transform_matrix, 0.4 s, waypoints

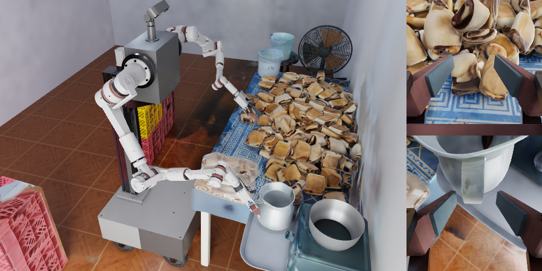R 682 -402 190, 40 30 -86, 61 -80 0, 57. L 542 397 165, 74 0 -67, 0 -100 0, 60. Base. Head 0 52. Camera 824 -1520 1324, -26 78 -56, 95 32 0
right matrix: 0.687 0.606 0.401 0.682 0.524 -0.796 0.304 -0.402 0.504 0.001 -0.864 0.190; gripper: 0.057
left matrix: 0.674 0.002 0.739 0.542 0.000 -1.000 0.003 0.397 0.739 -0.002 -0.674 0.165; gripper: 0.060
base: 0.000 0.000 0.000
head: 0.000 0.908

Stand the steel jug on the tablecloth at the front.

right matrix: 0.686 0.606 0.403 0.688 0.524 -0.796 0.304 -0.396 0.505 0.003 -0.863 0.177; gripper: 0.058
left matrix: 0.674 0.003 0.739 0.542 0.000 -1.000 0.004 0.397 0.739 -0.003 -0.674 0.165; gripper: 0.061
head: 0.000 0.906
